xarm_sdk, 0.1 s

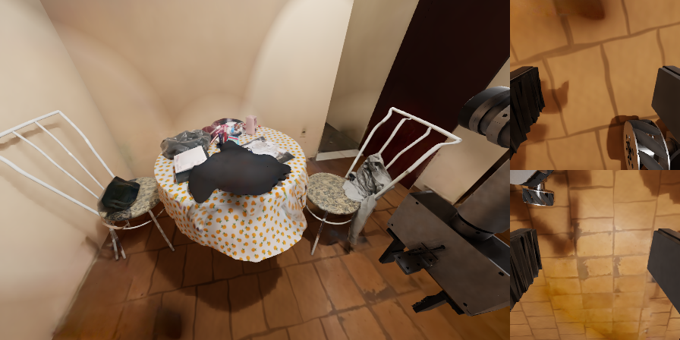R 507 -281 147, 0 0 -100, 99 16 0, 72. L 404 447 -398, 23 1 -97, -2 -100 -1, 72. Base. Camera 364 0 510, 80 1 -60, 2 -100 0
right.set_servo_cartesian([507.3, -281.2, 147.3, 179.9, 0.1, 99.3])
right.set_gripper_position(850)
left.set_servo_cartesian([404.1, 447.5, -397.6, -179.3, -13.3, -1.5])
left.set_gripper_position(850)
base.move(0.0, 0.0, 0.0)

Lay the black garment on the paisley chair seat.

right.set_servo_cartesian([507.3, -281.3, 147.3, 179.9, 0.1, 99.3])
left.set_servo_cartesian([404.2, 447.5, -397.5, -179.3, -13.3, -1.5])
base.move(9.2, -5.4, 0.8)
